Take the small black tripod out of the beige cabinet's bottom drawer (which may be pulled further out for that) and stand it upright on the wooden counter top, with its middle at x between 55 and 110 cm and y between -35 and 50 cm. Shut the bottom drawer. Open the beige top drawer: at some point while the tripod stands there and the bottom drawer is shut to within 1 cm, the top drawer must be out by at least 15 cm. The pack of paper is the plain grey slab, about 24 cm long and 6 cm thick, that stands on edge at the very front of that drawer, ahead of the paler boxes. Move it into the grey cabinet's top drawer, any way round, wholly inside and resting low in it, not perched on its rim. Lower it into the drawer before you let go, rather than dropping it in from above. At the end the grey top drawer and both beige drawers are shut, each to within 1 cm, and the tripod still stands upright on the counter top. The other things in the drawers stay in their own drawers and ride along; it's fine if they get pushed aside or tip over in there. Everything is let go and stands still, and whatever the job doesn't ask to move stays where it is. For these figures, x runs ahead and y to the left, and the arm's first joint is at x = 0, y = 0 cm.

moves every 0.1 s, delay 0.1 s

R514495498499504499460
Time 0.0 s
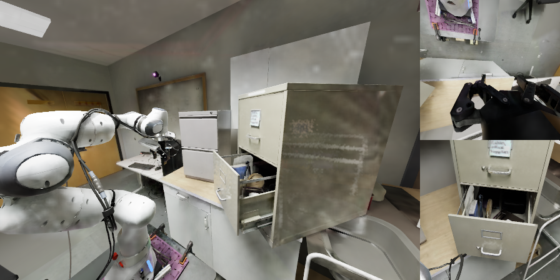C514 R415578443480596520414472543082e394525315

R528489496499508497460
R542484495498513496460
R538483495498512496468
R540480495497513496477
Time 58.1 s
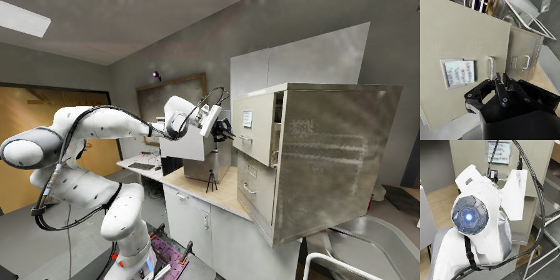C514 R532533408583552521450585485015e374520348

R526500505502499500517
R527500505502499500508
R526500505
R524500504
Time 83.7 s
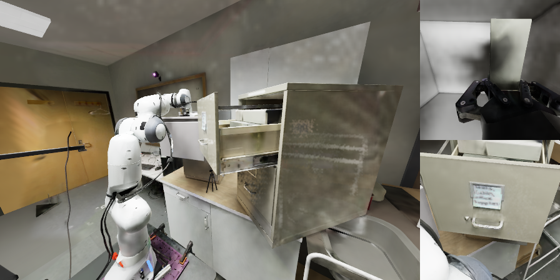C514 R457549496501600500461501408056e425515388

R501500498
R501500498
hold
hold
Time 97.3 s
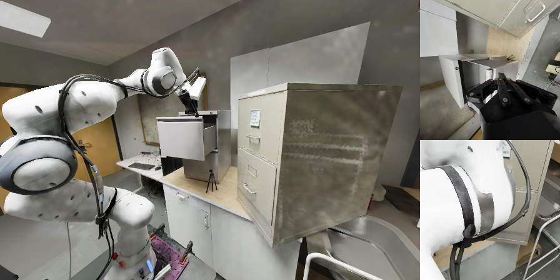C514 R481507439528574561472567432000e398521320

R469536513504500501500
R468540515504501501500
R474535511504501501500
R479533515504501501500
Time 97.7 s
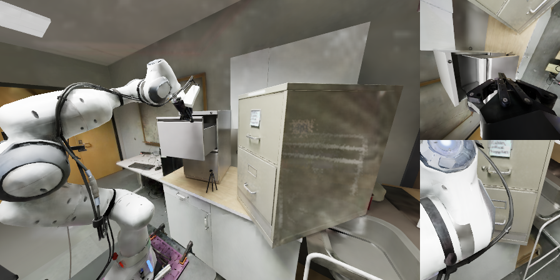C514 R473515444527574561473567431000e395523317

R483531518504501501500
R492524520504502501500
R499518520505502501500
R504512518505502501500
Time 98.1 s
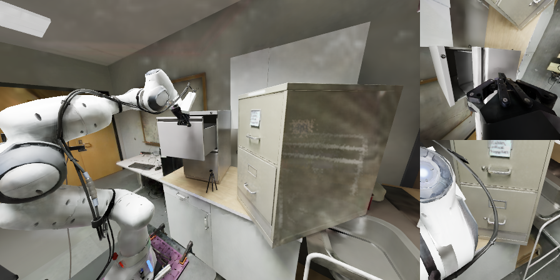C514 R468521450528573562474568431000e393524316

R507508517506501501500
R510507523506501501500
R513507529506501500500
R516508537505501500500
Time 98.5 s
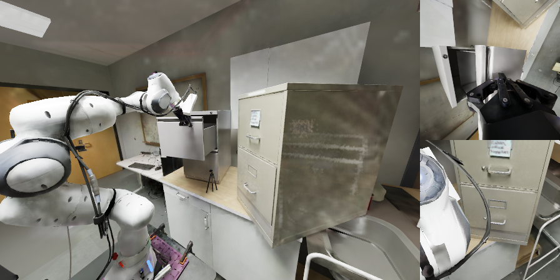C514 R470522455528571564474570434000e394523318

R520507545505501500500
R521507548505501501500
R523507553505501501500
R525506556505501501500
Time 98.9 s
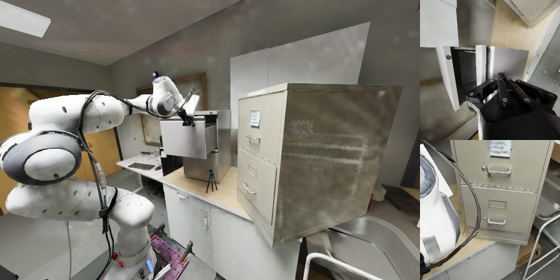C514 R474522464530569566475572436000e397519324

R523505553504501501500
R524504554504501501500
R524503555505501501500
R523503552505501501500
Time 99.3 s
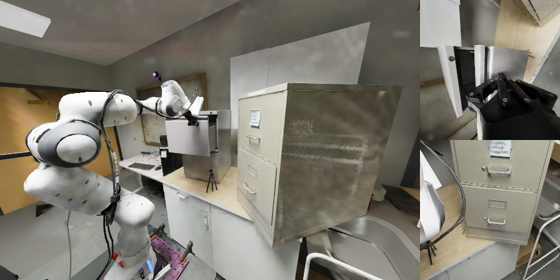C514 R479523476530567567476574437000e402514333

R523502553505501501500
R524502554505501501500
R522502551505501501500
R523502553506501501500
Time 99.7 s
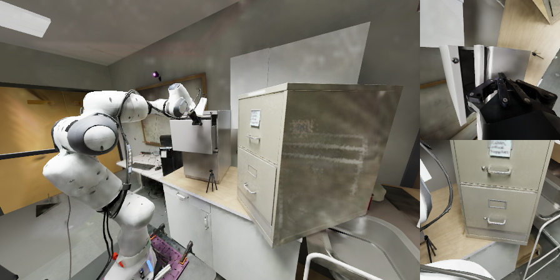C514 R484523489531566569477575438000e407511344

R524501554506501501500
R523501551506501501500
R522501550505500501500
R522501548504500501500
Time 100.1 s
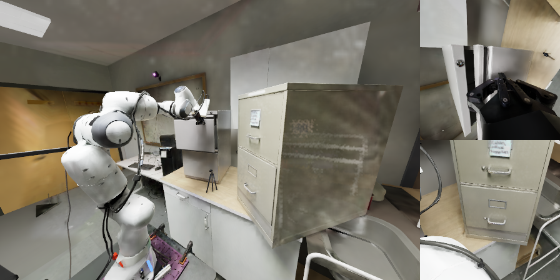C514 R489524501531564570477577440000e412509355

R520500543504500501500
R519499538504501501500
R516499531504501501500
R514498526504501501500
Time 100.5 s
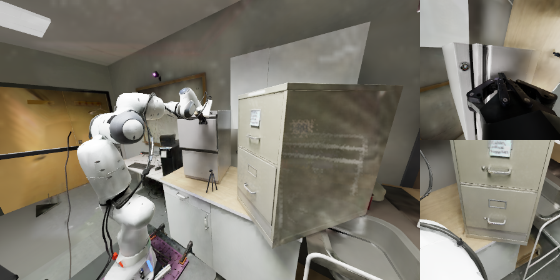C514 R493524511531564570477577440000e417509364

R512498520504501501500
R510498516504501501500
R509498514504501501500
R509498513503501501500
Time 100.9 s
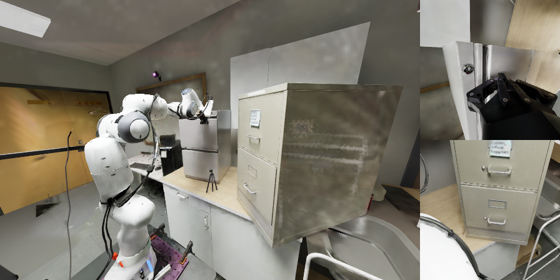C514 R495524516531564570477577440000e419510369

R509498513503501501500
R509498513503501501500
R509498513503501502500
R500500500500500500500
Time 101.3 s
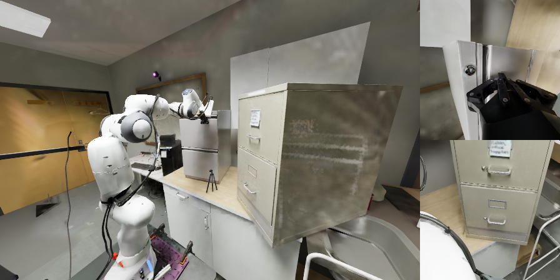C514 R496524518531564570477577440000e420510371

hold
hold
hold
hold
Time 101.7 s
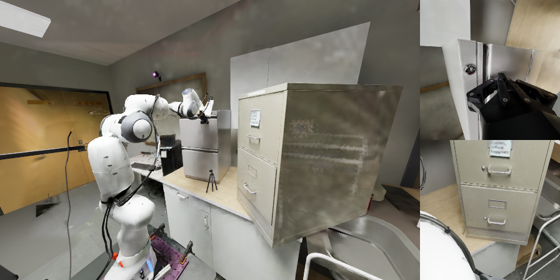C514 R496524518531564570477577440000e420510371

R496497486500500500540
R491494472500500500540
R490492470501500500540
R486490459501500500540
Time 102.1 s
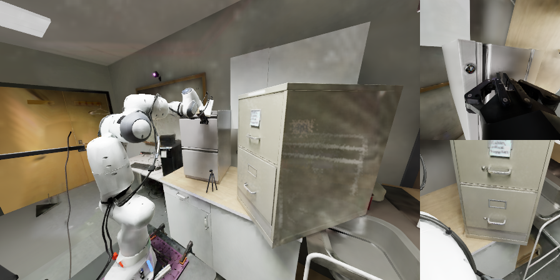C514 R495523516531564570477577440015e419510370

R483492450500500500540
R484497453499500500540
R483487448499500500540
R482478445498501500536
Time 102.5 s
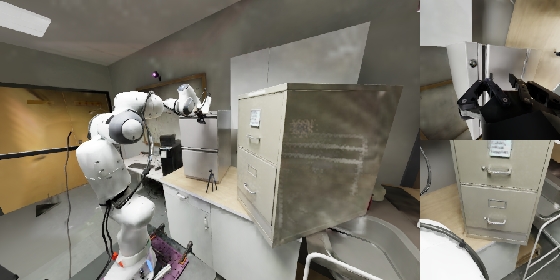C514 R491518508531563571478578441050e416509362

R482467443498501500527
R481460442499501500518
R487472455499501500509
R494486469
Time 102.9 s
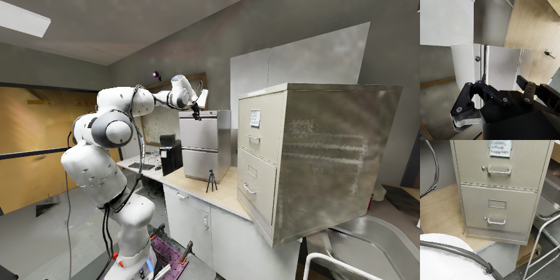C514 R485507496531563571478578441081e411509353

R501500482
R505507491
R506509493
R505507494
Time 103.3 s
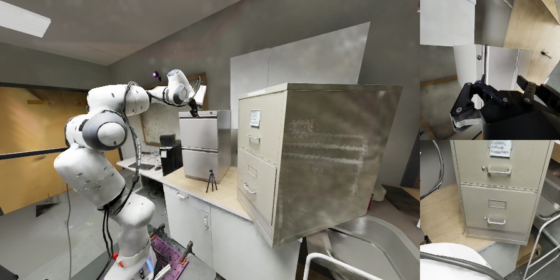C514 R484504491531563571478577440082e410510349

R502504495
R500501496
R498499497
R498499497
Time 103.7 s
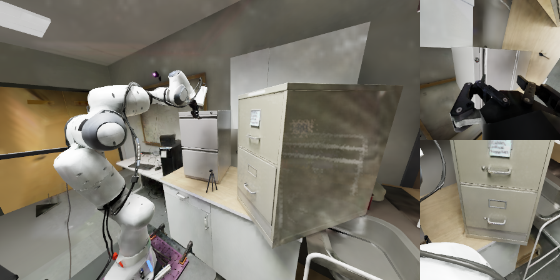C514 R485505490531564570478577440082e410510349

R498499497
R498499498
R498500498
hold
hold
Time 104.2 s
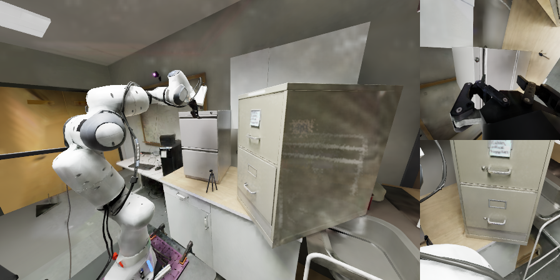C514 R485505490531564570478577440082e409510348

hold
hold
hold
hold
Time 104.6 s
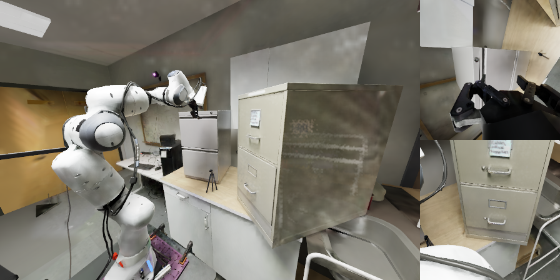C514 R485505489531564570478577440082e409510348

hold
hold
hold
hold
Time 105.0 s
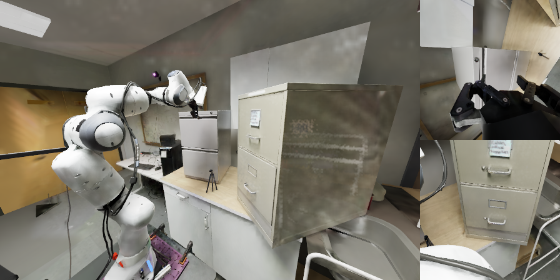C514 R485505489531564570478577440082e409510348

hold
hold
hold
hold
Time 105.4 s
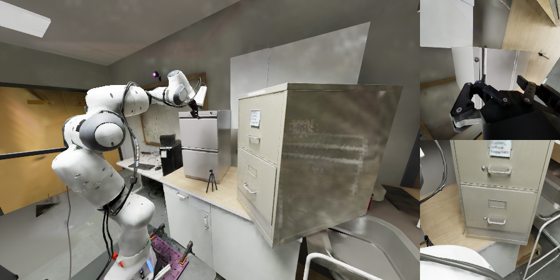C514 R485505489531564570478577440082e409510348

hold
hold
hold
hold
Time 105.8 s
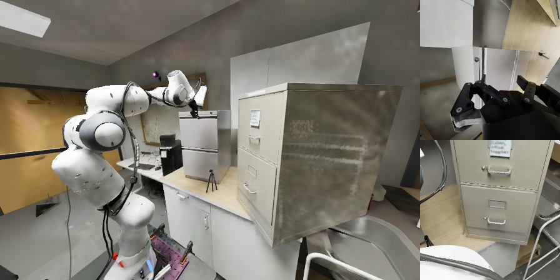C514 R485505489531564570478577440082e409510348

done
